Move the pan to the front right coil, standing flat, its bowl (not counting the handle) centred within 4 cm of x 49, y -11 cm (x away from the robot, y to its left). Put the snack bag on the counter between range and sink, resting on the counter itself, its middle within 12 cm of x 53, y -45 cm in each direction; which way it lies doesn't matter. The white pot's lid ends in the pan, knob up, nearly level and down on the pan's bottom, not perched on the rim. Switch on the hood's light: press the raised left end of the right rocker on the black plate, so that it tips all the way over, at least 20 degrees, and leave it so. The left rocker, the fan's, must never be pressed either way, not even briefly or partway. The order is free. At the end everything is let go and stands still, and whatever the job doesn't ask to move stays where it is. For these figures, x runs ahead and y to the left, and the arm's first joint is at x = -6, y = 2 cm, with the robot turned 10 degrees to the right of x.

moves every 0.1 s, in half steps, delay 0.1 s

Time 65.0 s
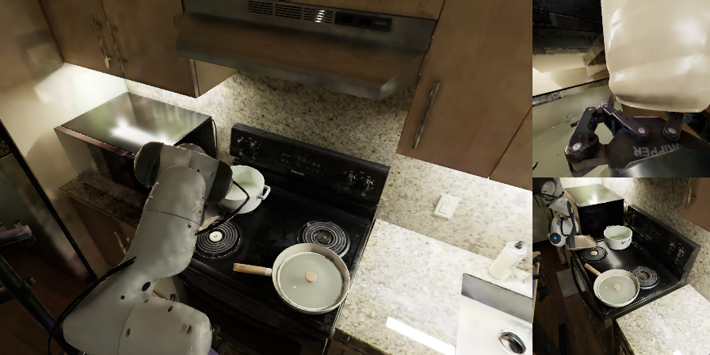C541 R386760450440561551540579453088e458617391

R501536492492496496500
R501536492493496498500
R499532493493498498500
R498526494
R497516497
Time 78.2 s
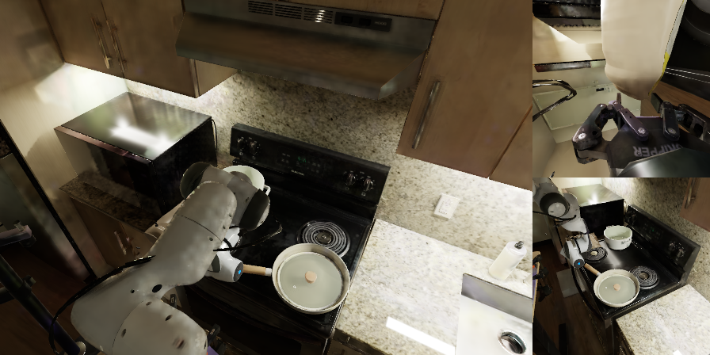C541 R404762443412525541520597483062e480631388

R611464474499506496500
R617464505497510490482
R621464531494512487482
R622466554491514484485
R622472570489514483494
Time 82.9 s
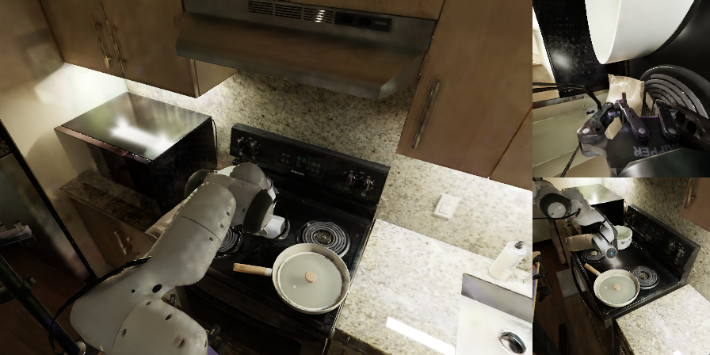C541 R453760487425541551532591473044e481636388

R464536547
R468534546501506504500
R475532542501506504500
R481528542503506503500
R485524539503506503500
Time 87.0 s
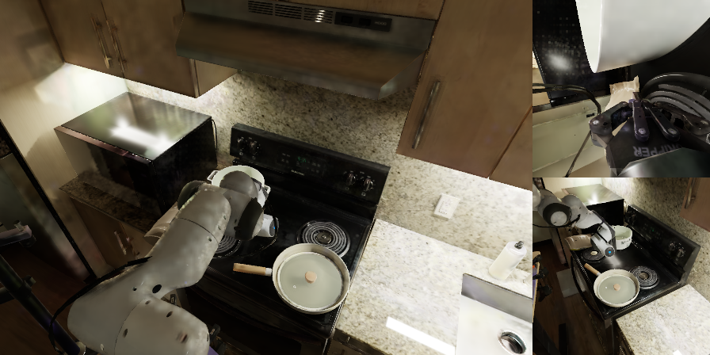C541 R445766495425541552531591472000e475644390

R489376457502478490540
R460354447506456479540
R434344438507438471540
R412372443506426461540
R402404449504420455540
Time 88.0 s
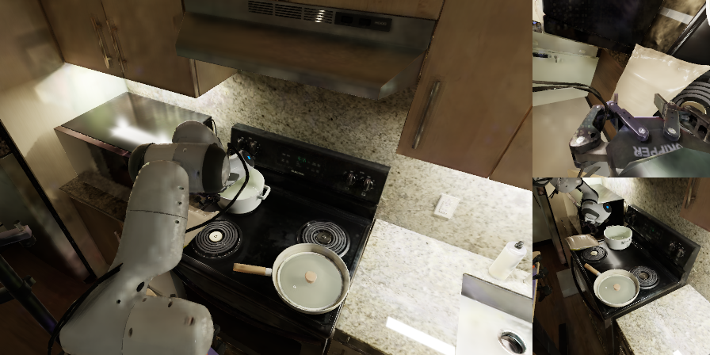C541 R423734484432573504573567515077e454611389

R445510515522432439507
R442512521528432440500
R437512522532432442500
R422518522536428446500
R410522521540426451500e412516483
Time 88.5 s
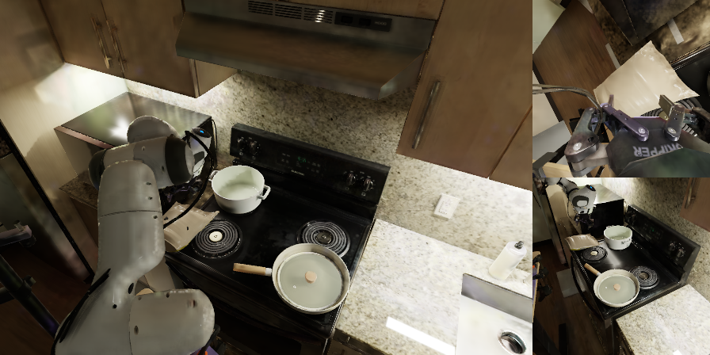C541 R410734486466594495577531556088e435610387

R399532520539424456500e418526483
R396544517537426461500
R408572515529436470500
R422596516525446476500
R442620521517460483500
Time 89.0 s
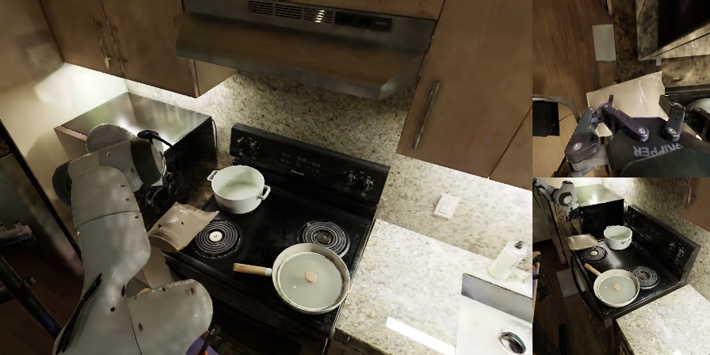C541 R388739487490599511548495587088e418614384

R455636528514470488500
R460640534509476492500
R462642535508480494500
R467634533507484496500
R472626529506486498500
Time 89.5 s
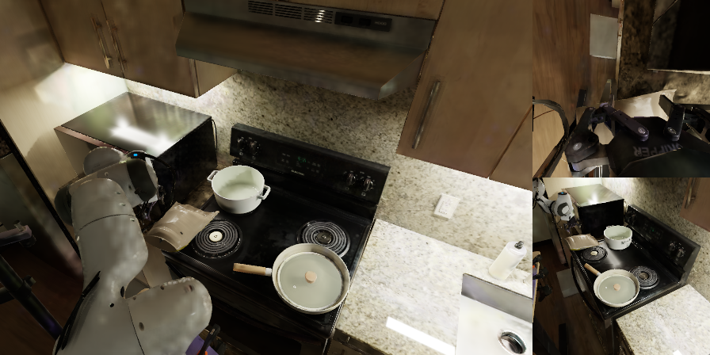C541 R381759488494599515537488592088e413629385

R492606522504492499500
R509586516503496500500
R529558509500502500500
R541538505498504501500
R548524498497508503500
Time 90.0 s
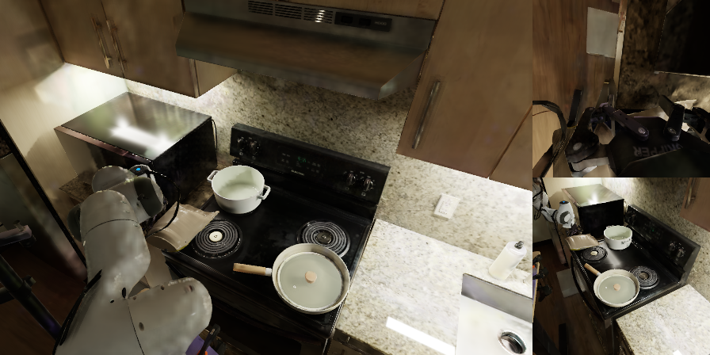C541 R383772489496599516536487592088e414641386

R552518493495508504500
R554518480494510502500
R553514473493510504500
R551510467491510505500
R548506464491510505500
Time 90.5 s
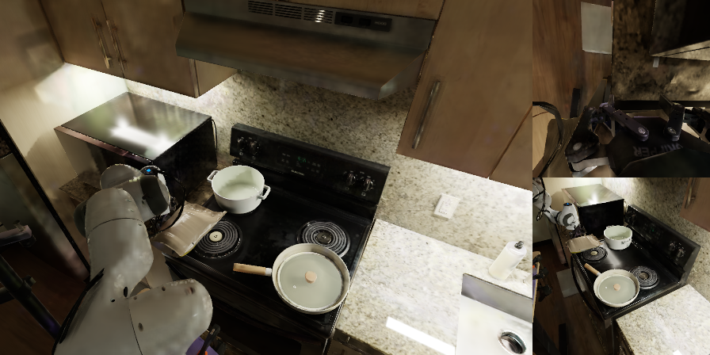C541 R393773489497599516541487590088e417640387

R550506463492510506500
R549506461492510506500
R549506461492510506500
R547508460491510508500
R544506460491510508500
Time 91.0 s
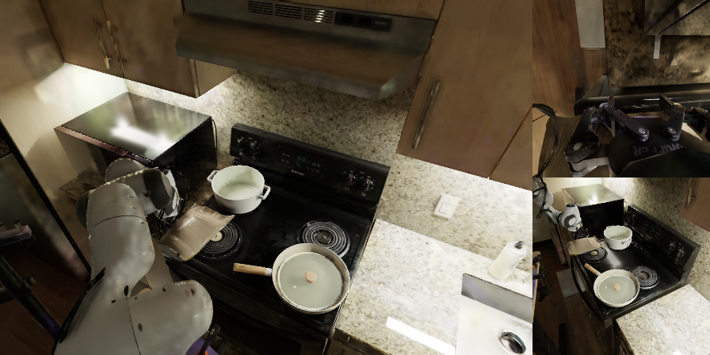C541 R405773486498599514550489586088e420635389

R543506461491510508500
R543506461492508506500
R541506462492508506500
R539508462494508508500
R534508463494508508500
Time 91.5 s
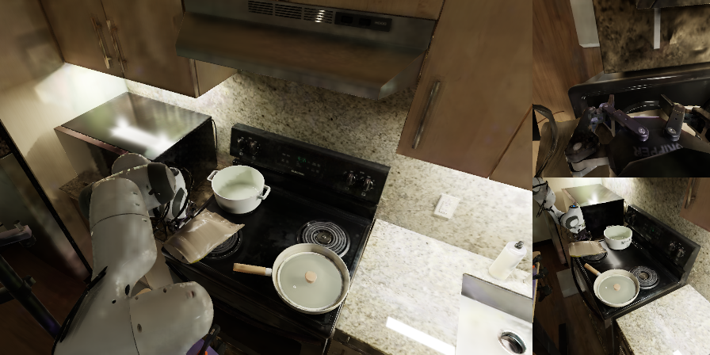C541 R414772482499599512556491582088e422631389

R518508472494504508500
R503508476495500507500
R490506482495496507500
R484508485496496508500
R484508487496496508500
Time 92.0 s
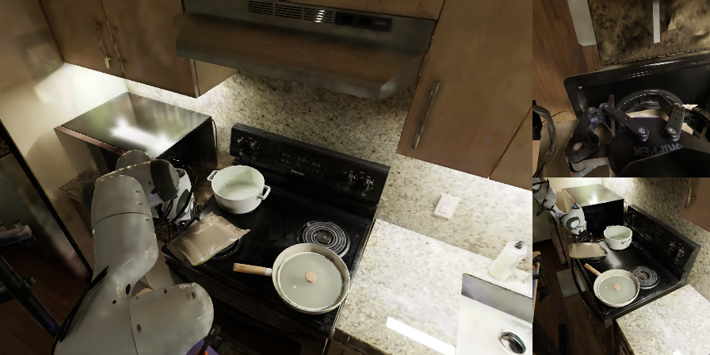C541 R419772480499599510560492580088e425628390

R485508489496496508500
R489508491497496505500
R495506494
R497502497
R499502498
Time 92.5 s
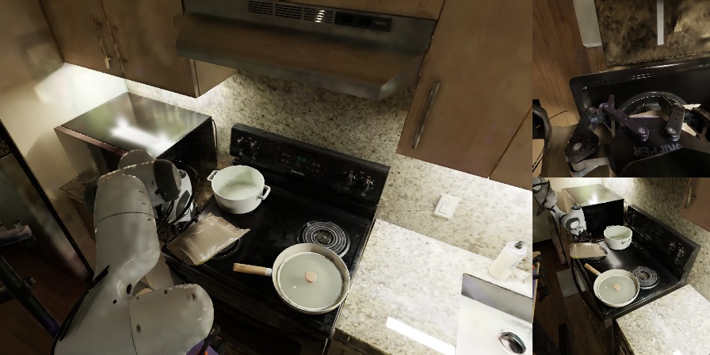C541 R418773478496600509558495581088e426628390

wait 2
R496478501
R491454502
R493410501497506503500
R496374495494512505500
R525350486483530514469
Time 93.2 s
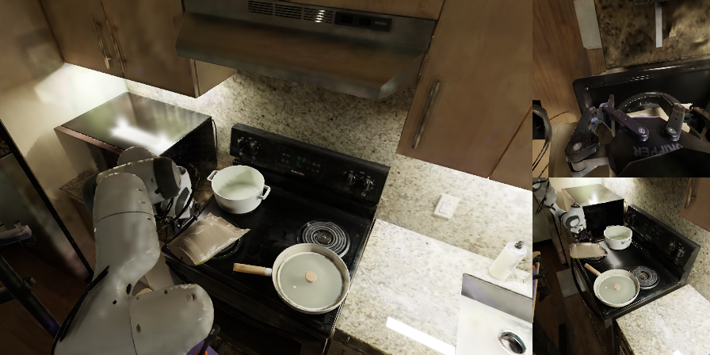C541 R416767480494599510559495581088e427624389

R559342476474548522469
R588348470468562530472
R605360466464568535482
R611392461465568540491
R607422459468566546500
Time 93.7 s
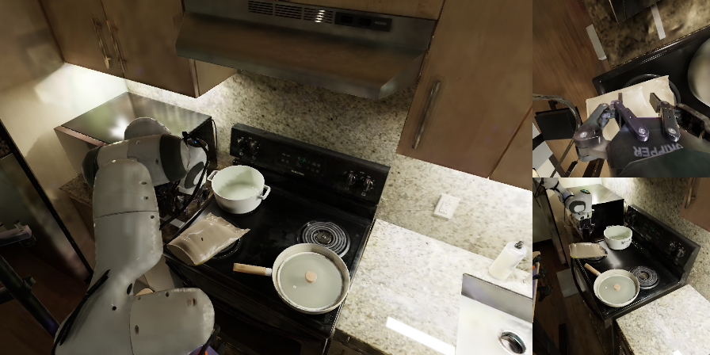C541 R430738478475597498580521556057e439605386

R600448460470564549500
R598466461470562551500
R599474466473562552500
R602478472474562553500
R609490474481560555500
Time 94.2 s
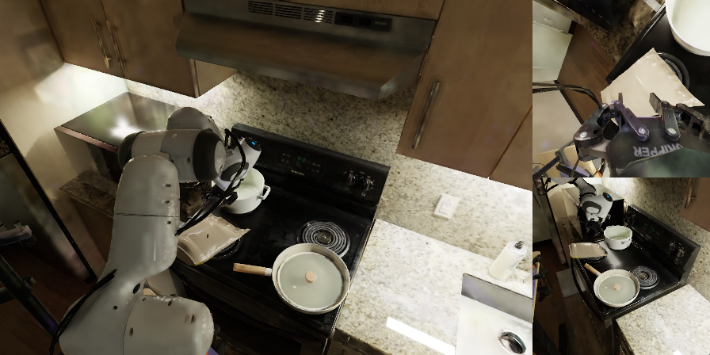C541 R449730472447585498582552522057e458600384

R616506476488560557500
R622528478495560556500
R627544476501558557500
R619564480503554553500
R611578485503548547500
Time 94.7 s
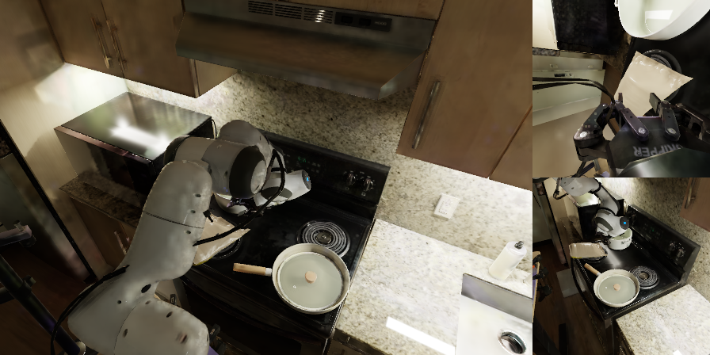C541 R472729467423560522560579492057e479604381

R584600497503536534500
R563618509502524524500
R542630519501516517500
R532636523500512513500
R528620521501508510500
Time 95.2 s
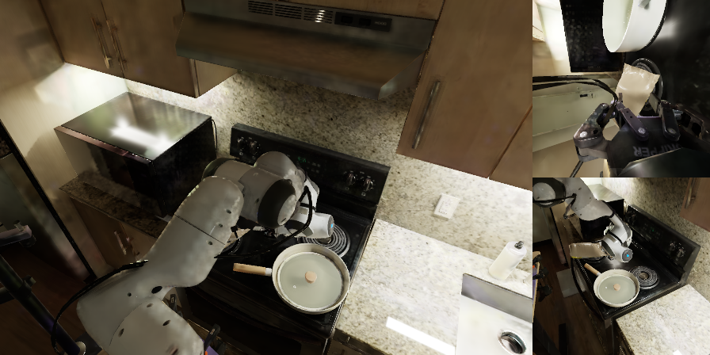C541 R487744464420544542541590484057e494620379

R527604516499506508500
R522572513500502506500
R518546511
R512530508
R508522506
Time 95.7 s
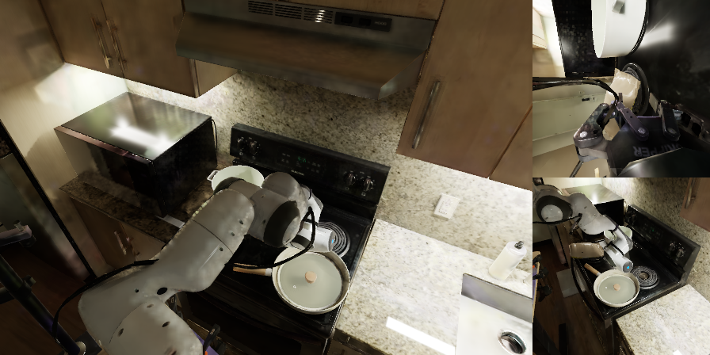C541 R490756466421540545538591484057e497634379

R506522500
R503524497
R503524495494498502500
R503518495494500502500
R505510496
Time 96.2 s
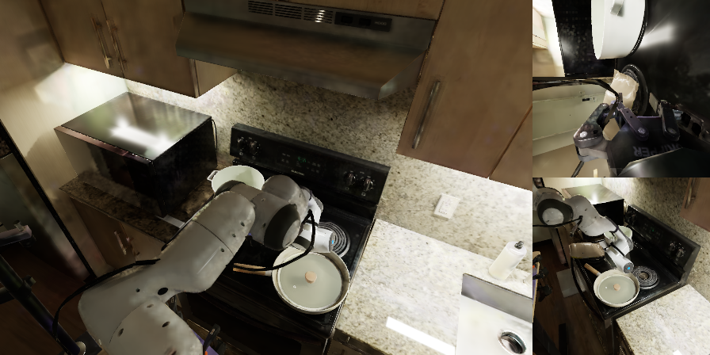C541 R490758467420540546537592485057e498637379

R505504496
R503498497
R500496497
R497498497
R496498495
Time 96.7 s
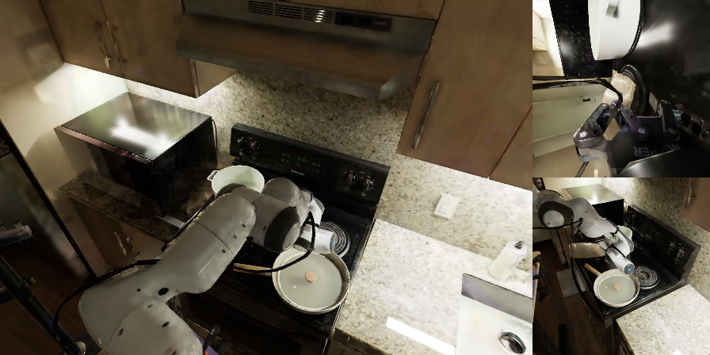C541 R491759467420540545536592483057e498639379

R497498497
R497498497
R497498497
R497498500
R497496500
R499496498
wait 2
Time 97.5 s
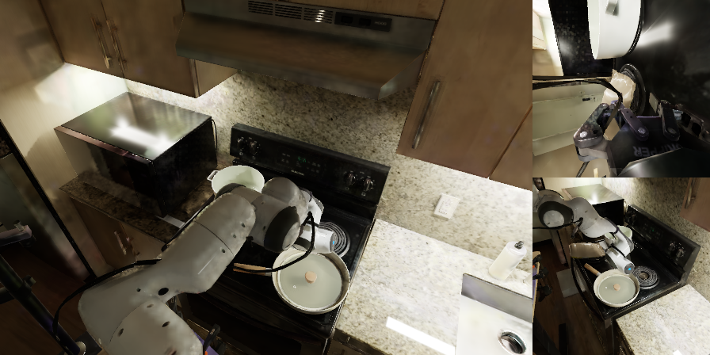C541 R491759467420540545537592483057e498639379

hold
hold
R499500496
R497500497
hold
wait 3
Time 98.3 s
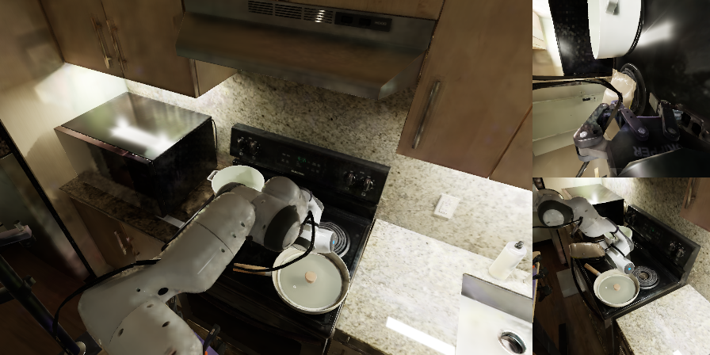C541 R491759466420540544536592483057e498638379

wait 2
R488504510501498502507
R474508519503496503507
R462510527504496505505
R456514535505496506500
R457520536505498506500
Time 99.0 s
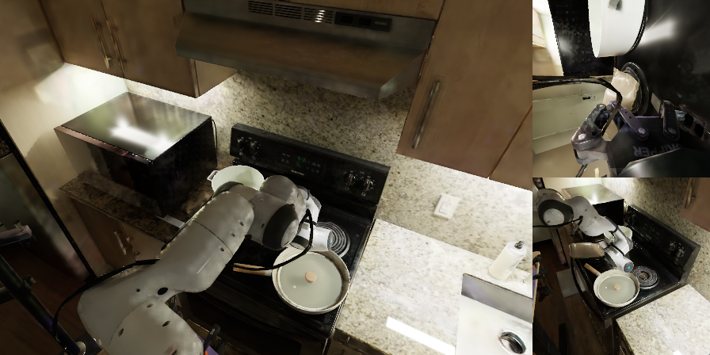C541 R486759468419539543536592484064e496638380

R461526538504500505500
R467530538504502505500
R471530540503504503500
R477530541503506503500
R481530540503508500500
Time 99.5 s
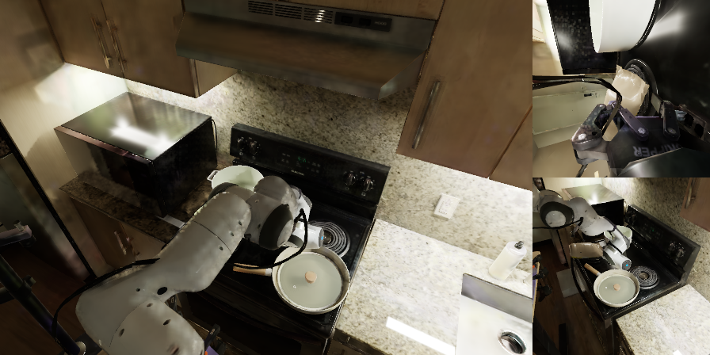C541 R478761470417538540535593486064e494641382

R487526540504508502500
R490524537504508502500
R494522536504508502500
R497522534503508503500
R500520531503508503500
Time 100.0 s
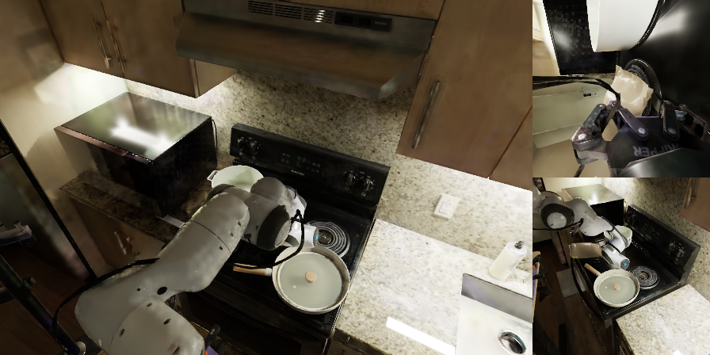C541 R474763472417538540535592486064e492643383

R505518530503508503500
R506516529504508502500
R508514528504508502500
R506514526504508502500
R506514526504508502500
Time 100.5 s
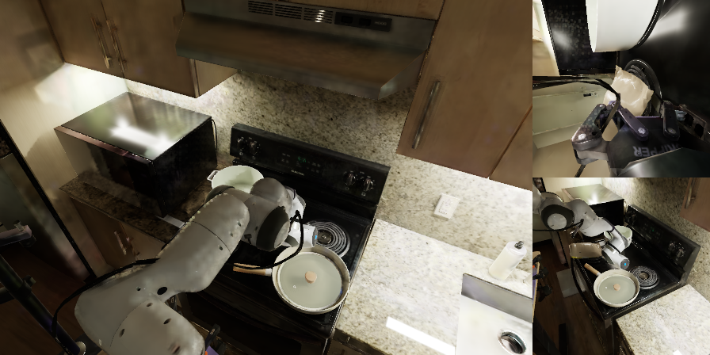C541 R474763473417538540535593486064e492644383

R505512525503508500500
R506508519
R505502512
R505498506
R504496502
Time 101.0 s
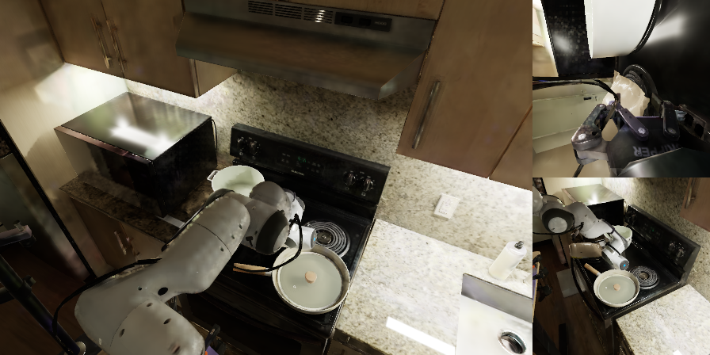C541 R474765476418537543534593486064e491647383

R503496500
R500496497
R500498497
R499498496
R499498496
R499498496
R497498497
R497498497
R497498497
R499498496
R499498496
R499498496
R499498496
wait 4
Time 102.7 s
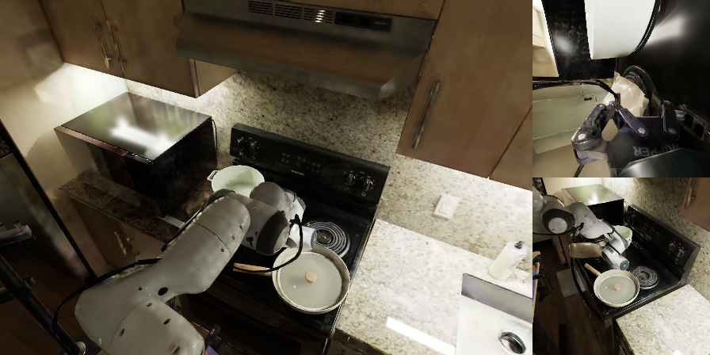C541 R474765476418537544534593486064e491647383

hold
hold
hold
hold
hold
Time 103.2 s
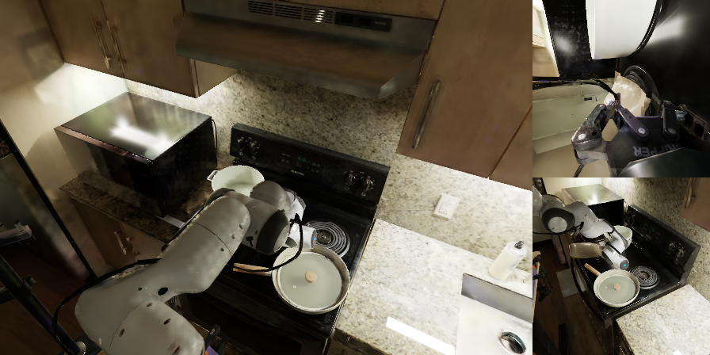C541 R474765476418537544534593485064e492646383

hold
R500502500500498500460
R500502500500498500460
R500502500500498500460
R500502500500498500460
R500502500500498500467
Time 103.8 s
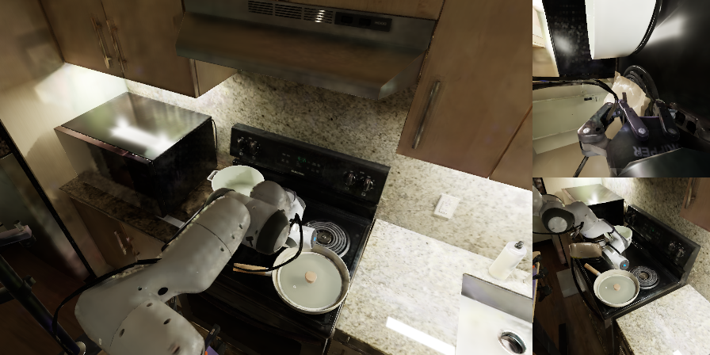C541 R474765476418537544534593485038e492646383

R500502500500498500475
R500502500500498500482
R500502500500498500482
R501502502500500500482
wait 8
R501488504505498496490
R501472507508496494490
R502456512517492486490
R499440514524490479490
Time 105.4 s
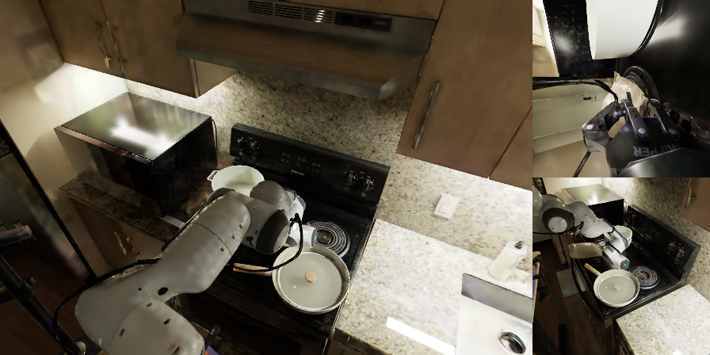C541 R475764477418537544536593487027e491645383

R495424512531488471490
R488414508534486466490
R483402501537484461490
R479392497539484456490
R474384488541484455490
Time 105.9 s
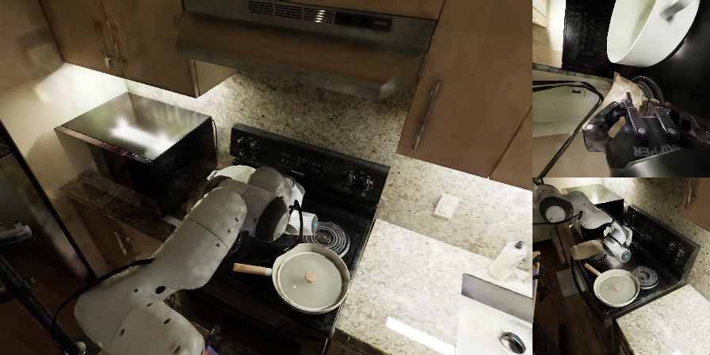C541 R476752482421541545550586510026e490634383

R472378479542486454490
R468374472543486455490
R467374465543486455490
R465372459543488455490
R463370453543488455490
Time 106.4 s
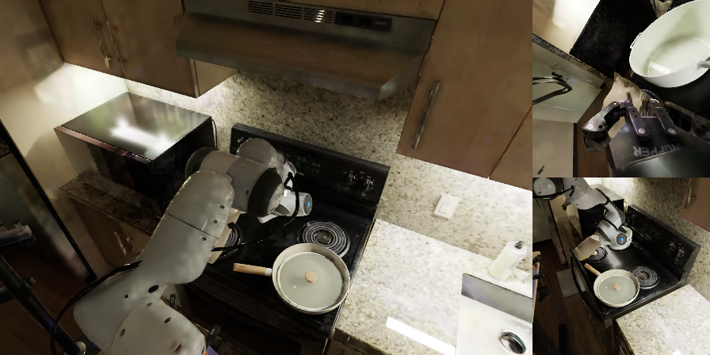C541 R472732484426548548566564538026e486612381

R459368446543488455490
R458366441543488455490
R453364435543488455490
R452364431543488455490
R449362425542486454476
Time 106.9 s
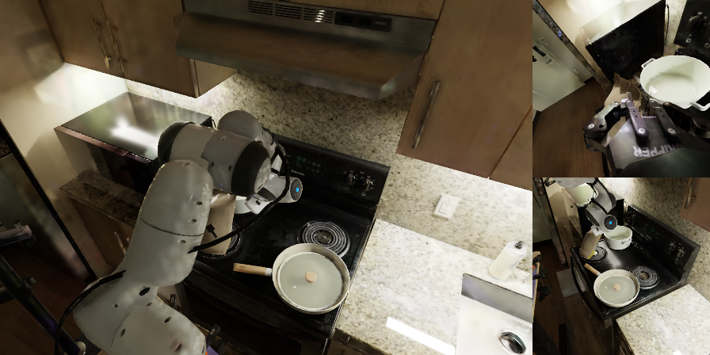C541 R466710481434550555574532560023e478590371

R450362422541488455478
R453366419539488456478
R454370418539490459478
R458384420536490462490
R462398422534492463490
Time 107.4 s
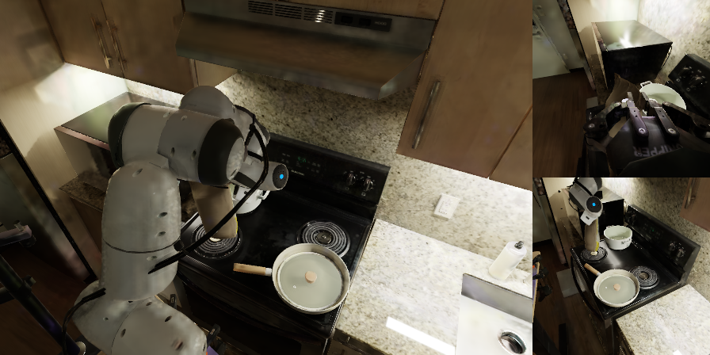C541 R459686475440550562570496571022e468572356

R469418426528494468490
R473434434525496474490
R479452442517498480490
R483464449513500484490
R491480458508504488490
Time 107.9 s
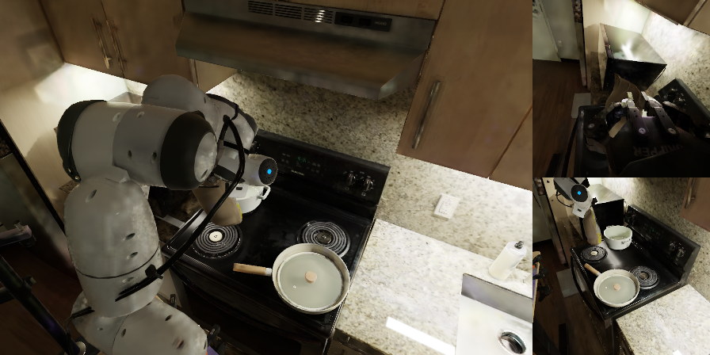C541 R454673468443548566562473573022e460563344

R494488465505504493490
R497496471503506495490
R496498474502506496490
R498498476502506496490
R498496479502506496490
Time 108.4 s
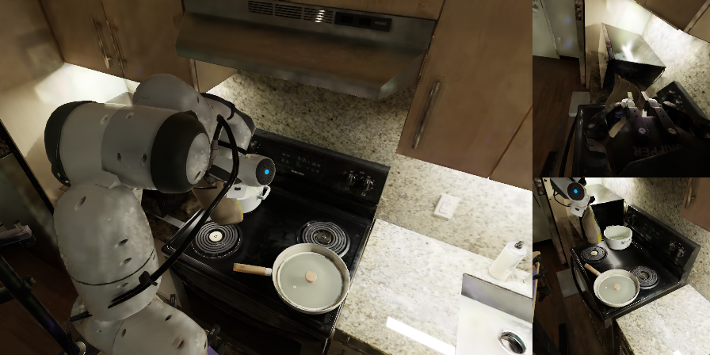C541 R453671466444548567561470573022e458562340

R496496480
R497494484
R498496491
R500498497
hold
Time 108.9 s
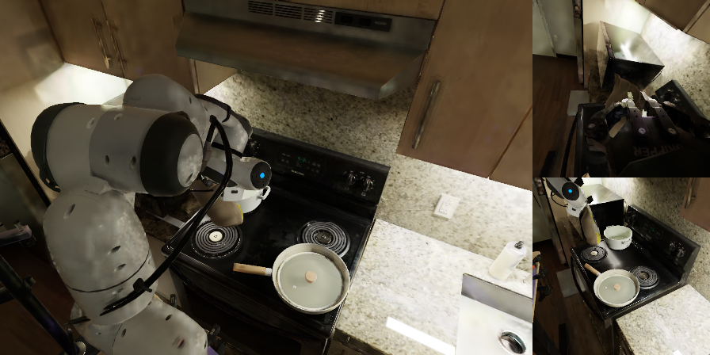C541 R453670463446549569562468571022e456561337

R501502504
R501504504
R501504504
R501504504
R501504504
R501504504
R501504504
R501502504
R501502504
R502500506
R502498506
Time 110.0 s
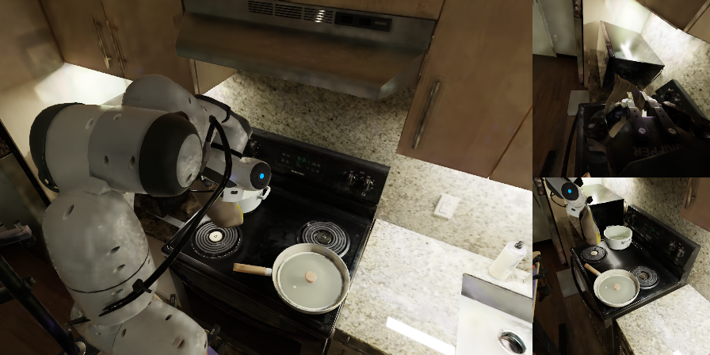C541 R453671462446549569562468571022e456561337

R502498506
R501498504
hold
hold
hold
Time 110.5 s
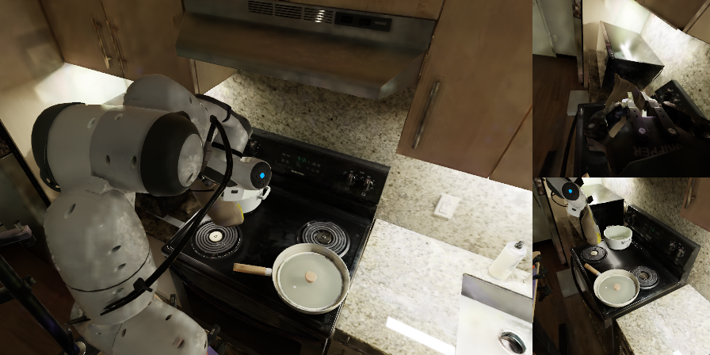C541 R453671463446549569563468571022e456561337

hold
R523498491498506501490
R548498480498512501490
R593498461498524501490
R628498441497536503490
R657496419497544503490
R670490406497548503490
R672486399498548504490
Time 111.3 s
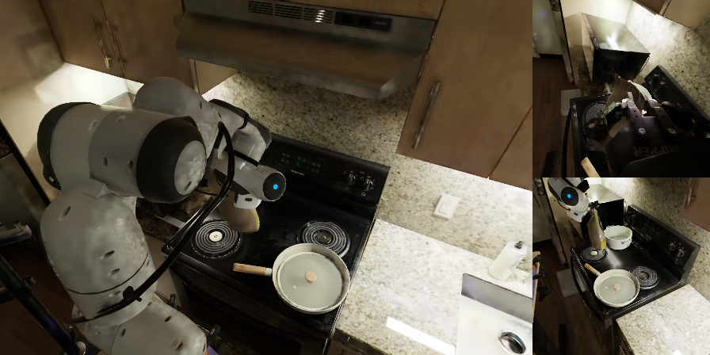C541 R473672458459549576575470560021e458560335

R669484399498548504490
R666484402498550504490
R665486404497550505490
R665486410497548505490
R665488413498548507490
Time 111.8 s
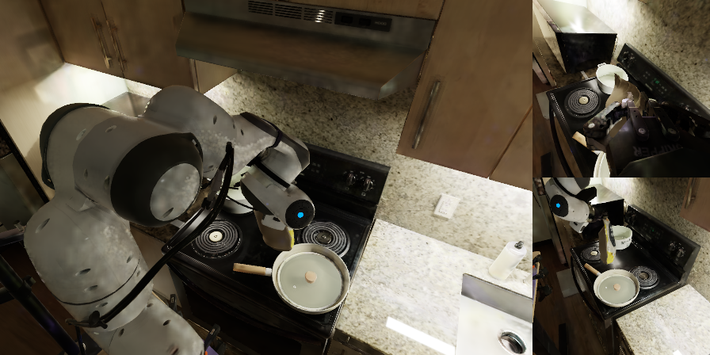C541 R509671443484550585589471534021e460559328

R669490417498548507490
R672490425498546507490
R677490434498544507490
R684496441500544506490
R688502446500542506490
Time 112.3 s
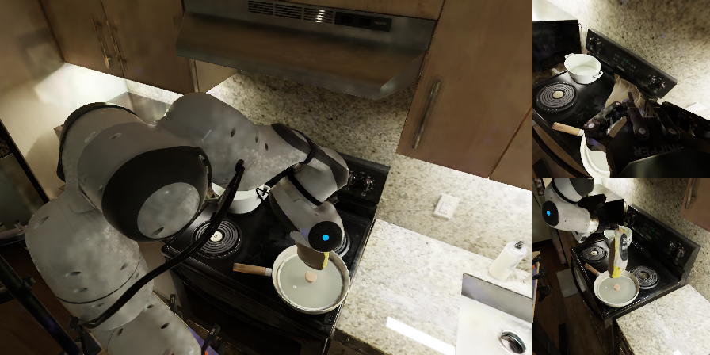C541 R541669428508551586596473508021e464559327

R693508449500542506490
R696510452497540505490
R697512454498540504490
R699510457498540504490
R699512457500540506490
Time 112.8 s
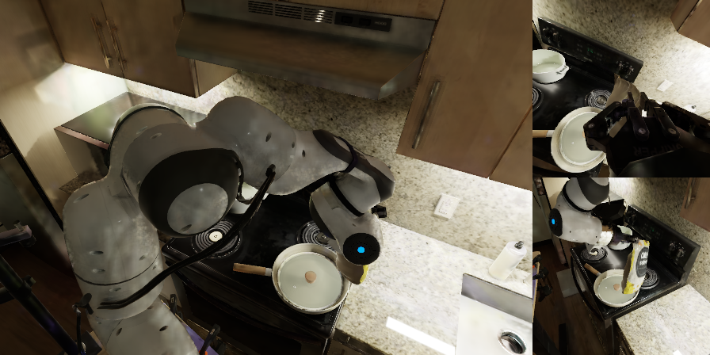C541 R579669416530551581594473481021e476564333

R701514456500540506490e593556545
R704516456501540504490e597564541
R692540458501536504490
R681564460503534503490
R640606470503526503490
